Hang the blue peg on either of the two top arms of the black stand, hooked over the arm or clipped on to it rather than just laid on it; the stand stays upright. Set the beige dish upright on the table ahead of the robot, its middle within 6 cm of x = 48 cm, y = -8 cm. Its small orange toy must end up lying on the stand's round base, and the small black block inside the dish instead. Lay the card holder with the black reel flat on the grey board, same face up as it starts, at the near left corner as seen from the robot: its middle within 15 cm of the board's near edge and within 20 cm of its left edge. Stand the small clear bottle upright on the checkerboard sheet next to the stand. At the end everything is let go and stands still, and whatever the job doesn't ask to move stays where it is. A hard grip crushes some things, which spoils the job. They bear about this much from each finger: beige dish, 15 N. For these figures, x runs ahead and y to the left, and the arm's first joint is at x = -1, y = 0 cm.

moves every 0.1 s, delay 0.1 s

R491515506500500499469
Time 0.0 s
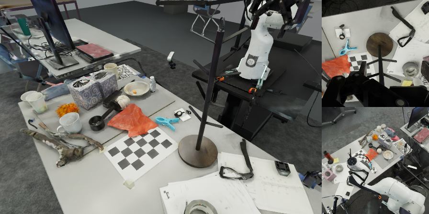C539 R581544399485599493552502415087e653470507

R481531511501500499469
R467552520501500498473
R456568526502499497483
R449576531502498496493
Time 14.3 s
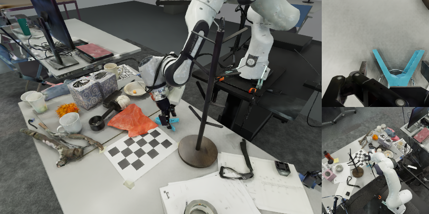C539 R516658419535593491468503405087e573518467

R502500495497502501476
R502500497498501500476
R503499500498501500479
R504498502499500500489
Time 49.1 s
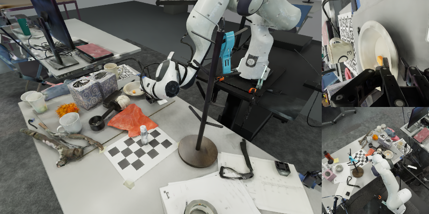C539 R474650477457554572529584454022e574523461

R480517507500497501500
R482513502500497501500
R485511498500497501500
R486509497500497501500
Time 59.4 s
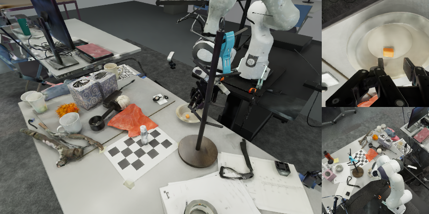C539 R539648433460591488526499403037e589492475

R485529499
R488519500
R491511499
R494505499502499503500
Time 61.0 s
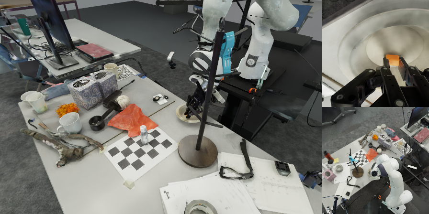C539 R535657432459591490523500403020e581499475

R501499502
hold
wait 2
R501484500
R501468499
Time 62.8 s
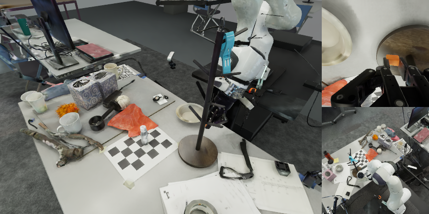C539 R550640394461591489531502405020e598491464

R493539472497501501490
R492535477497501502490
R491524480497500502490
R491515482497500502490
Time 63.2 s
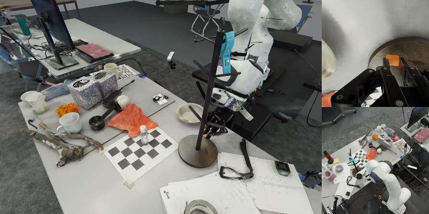C539 R551651391462592489531502405020e594499458

R491507483497500503490
R492502484497500503490
R493501485497500503490
R493501486497500503490
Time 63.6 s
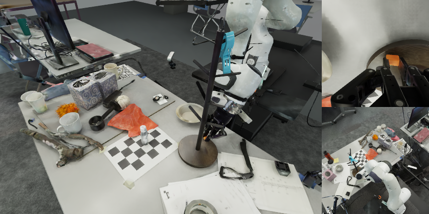C539 R550653390462592489531501405020e592501456

R494502488
R496503492
R497503496
R498502499
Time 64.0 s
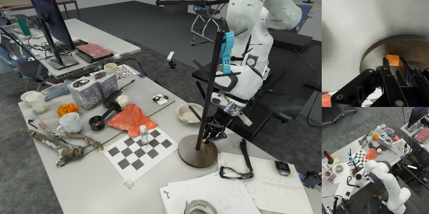C539 R549653386460591487531500405020e592503455

hold
R500499502
R501499502
R501499501
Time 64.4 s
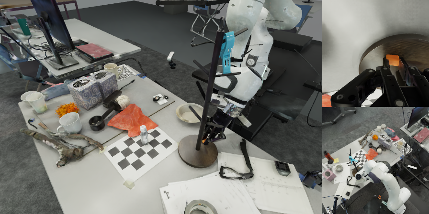C539 R548654386459590487531500405020e592503454

R502498501
R502498501
R502498501
R501498501
R502499501
R502499501
R502499501
R502499501
R502499501
R501498501
R501498501
R501498501
R501498501500500499519
R501498500500500499519
R500499500500500499519
R501500500500500499512
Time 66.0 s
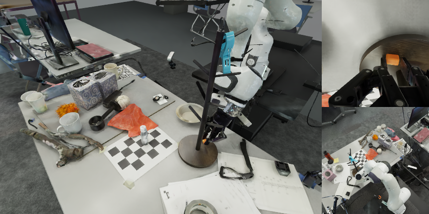C539 R549653386459590487531500405032e593503454

R506485502
R512470504
R520457504501501499500
R526449504501501499500
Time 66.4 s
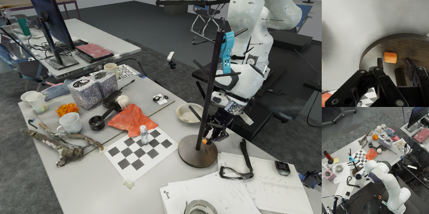C539 R551650386461591487530499405039e594500456

R544458494501506495535
R558470485502511492535
R572484475503516489532
R579494469504519487523
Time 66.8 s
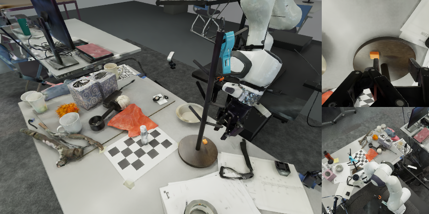C539 R564638381467593488522495403056e601491460

R581499465504520486513
R580501462504520485500
R577502458504521485500
R576505454503522484500e507521470
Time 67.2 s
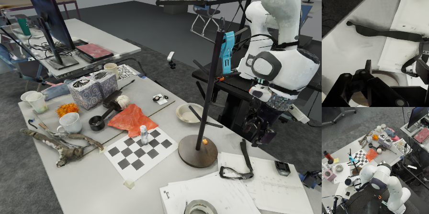C539 R590635371480598494502495400073e606490458

R570508455503521485500e505524468
R565510457503520486500
R551510465503516490500
R538510472503513492500
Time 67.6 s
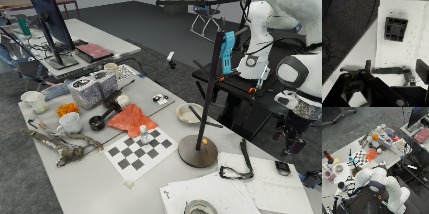C539 R612634360494600497483496402073e609493452

R520510481504509495500
R509509488504506497500
R502508492503504498500
R501507494503503499500
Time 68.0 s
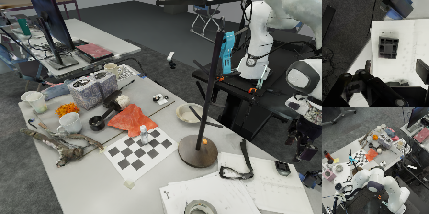C539 R619635356499600497476497403073e609496449

R501507495503503499500
R501506495503503499500
R502506495503502499500
R503504496
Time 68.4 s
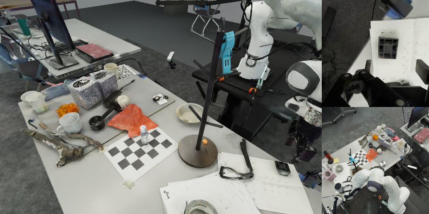C539 R619636355500600499474499403073e609497448

R502503497
R501501499
hold
R500498501
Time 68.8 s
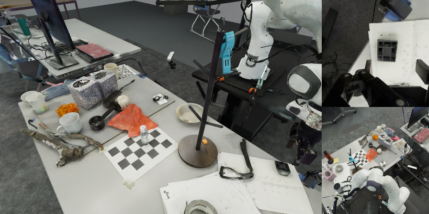C539 R620637354501600501474501404073e608499447

R499498502
R500498502
R499498502
R499498502
R499498502
R499498502
R499498502
R499498502
R499498502
R500499502
R500499502
R500500502
R500500502
hold
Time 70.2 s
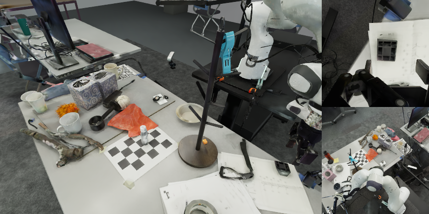C539 R620636354500600500474501404073e608499447

hold
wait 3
R499513500499502500500
R499526501499504500500
R499537500499505500500
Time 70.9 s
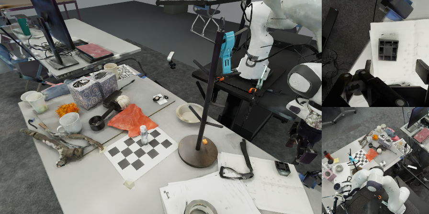C539 R619637356500600502472501404073e608499446

R500546496498504500500
R501550493498503500500
R501550491497502500500
R501544488497501500500
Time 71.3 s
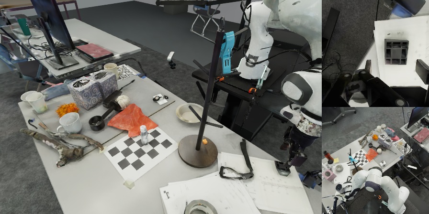C539 R619648358500600503469503405073e608503443

R501538486497500500500
R500527485497500500500
R500519485497500500500
R500513485497500500500
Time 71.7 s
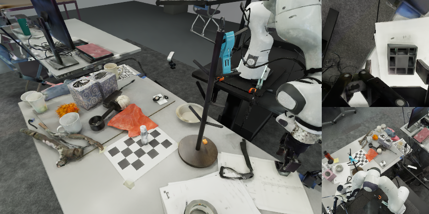C539 R619655358500600503468503405073e608508440

R500511486497500500500
R500510488497500500500
R500511489497500500500
R501510490497500500460
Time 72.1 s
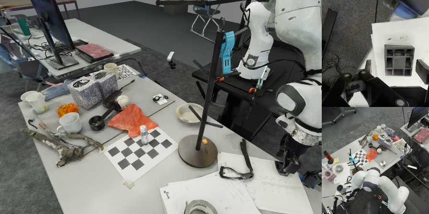C539 R619655357500600502468502405073e607509439

R501508493498500500460
R500504496499500500460
R500501498500500500460
R499498499500500500460
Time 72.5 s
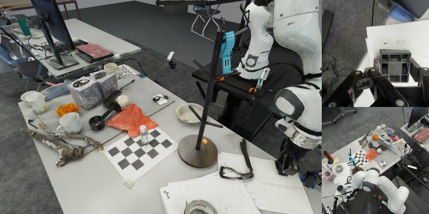C539 R619658355500600500468500405045e607512438

R499498501500500500460
R500498502500500500460
R500498502500500500460
R500498502
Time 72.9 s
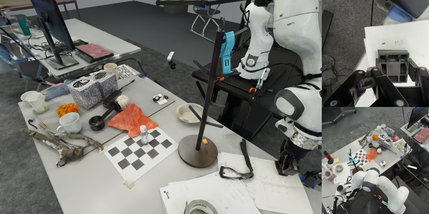C539 R619658354500600500468500405044e607512438

R500498502
R500498502
R500498502
R500498502
R500498502
R500498502
R500498502
R500498502
R500498502
R500498502
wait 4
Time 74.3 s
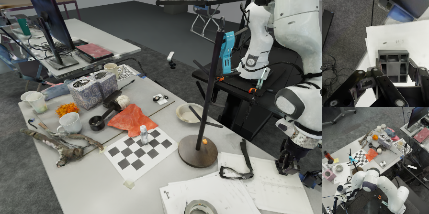C539 R619657355500600500468500405044e607511438

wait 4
R500486501
R499471503
R494457513
R491448524
R481447547
